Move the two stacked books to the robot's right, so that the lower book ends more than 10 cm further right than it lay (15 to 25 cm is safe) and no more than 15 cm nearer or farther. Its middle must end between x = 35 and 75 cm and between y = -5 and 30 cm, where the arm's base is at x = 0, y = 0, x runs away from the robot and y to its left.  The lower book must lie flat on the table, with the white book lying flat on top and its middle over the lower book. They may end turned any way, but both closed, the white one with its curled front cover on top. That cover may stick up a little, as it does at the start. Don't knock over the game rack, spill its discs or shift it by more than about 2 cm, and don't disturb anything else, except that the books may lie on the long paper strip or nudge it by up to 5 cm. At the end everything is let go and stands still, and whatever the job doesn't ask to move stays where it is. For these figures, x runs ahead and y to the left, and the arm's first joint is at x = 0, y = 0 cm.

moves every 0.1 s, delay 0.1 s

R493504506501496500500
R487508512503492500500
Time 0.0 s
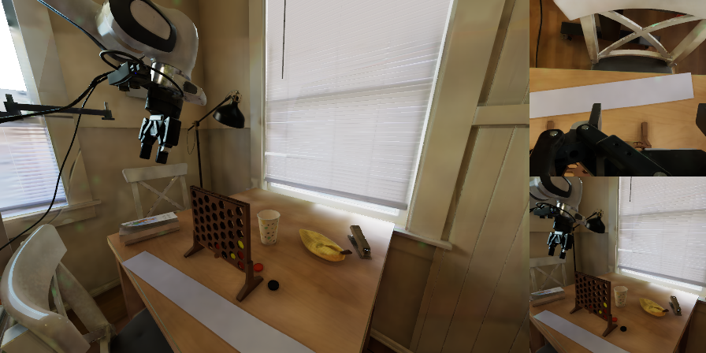C513 R433521358479595476420497560088e377431281

R478515521504486501500
R471520527506483501500
R472519525506484501500
R471520526507483502500
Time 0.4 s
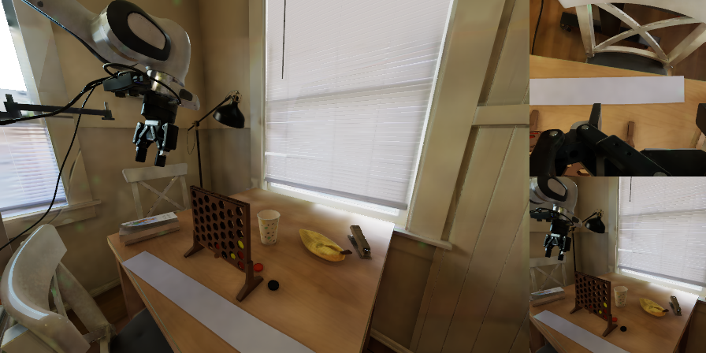C513 R426526364483596476412496548088e377431282

R471520527507482502500
R474519525507484502500
R472521526507483502500
R470522528508482502500
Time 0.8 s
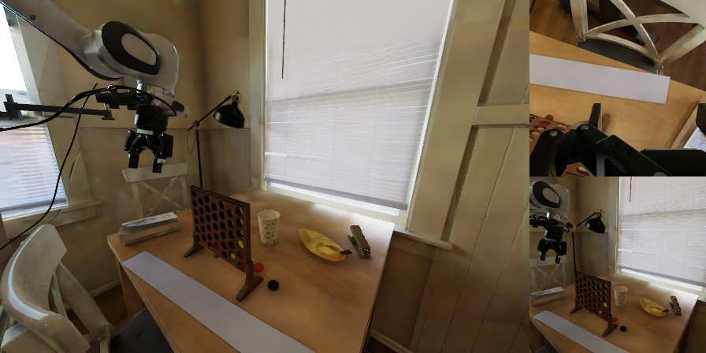C513 R418531371486597479405493532088e377431283

R473520525507484502500
R471521526507483502500
R471522527507482502500
R473520525507483503500
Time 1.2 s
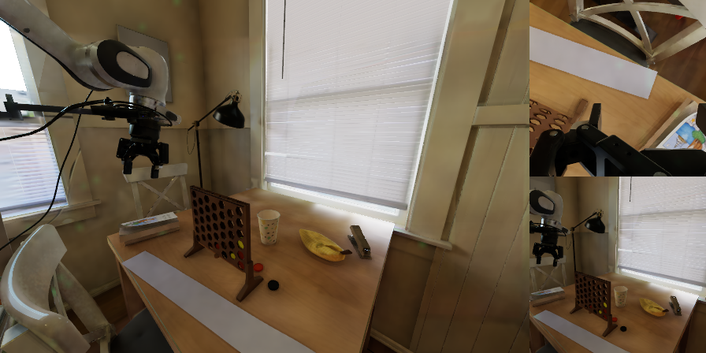C513 R411537378488598481402491516088e377431285

R472522526507483503500
R471523528507482503500
R473521526507483502500
R471523527507483502500
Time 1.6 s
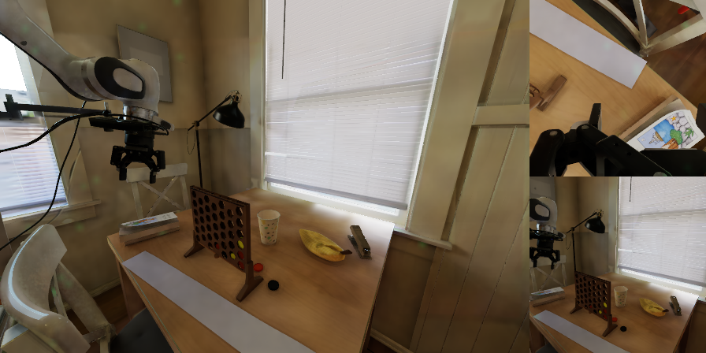C513 R402543385490598485401490498088e378431289

R470524528507482503500
R474521525506483503500
R473523526507482503500
R472524528507482503500
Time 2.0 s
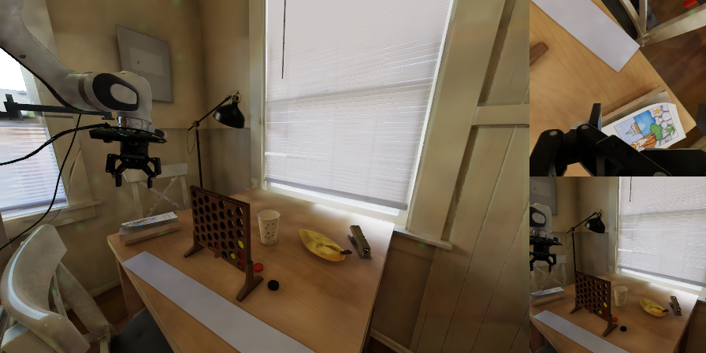C513 R393550393491599489403489478088e379432295

R474522526507483502500
R472523526506483502500
R472524528507481502500
R476521526506483502500
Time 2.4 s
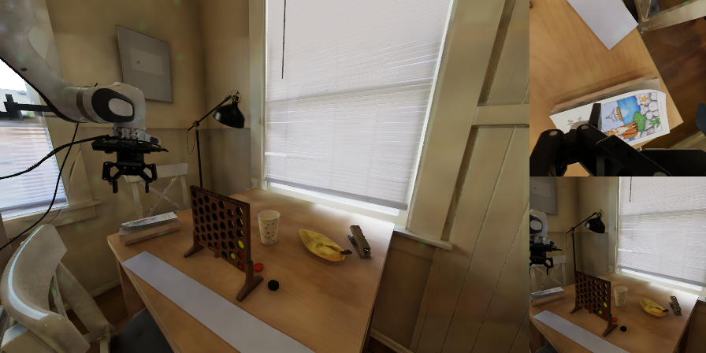C513 R386556399491599493408489463088e380433300

R476523528506482501500
R475524531506481501500
R478522530506482500500
R476524531506481501500
